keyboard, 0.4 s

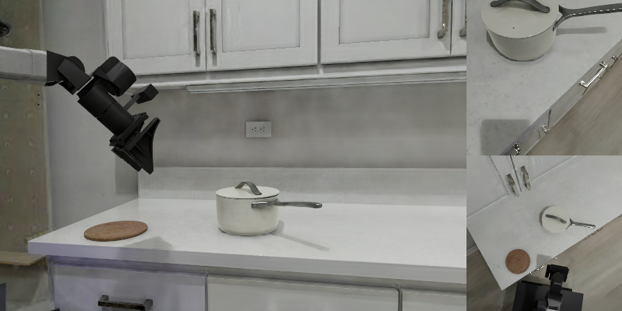R -211 63 691, 59 69 42, 58 0 -81, 74. Camera 283, 0 5 100, 100 1 0

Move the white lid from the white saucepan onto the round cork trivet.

> d42 f4 w11 i5 q8 l3
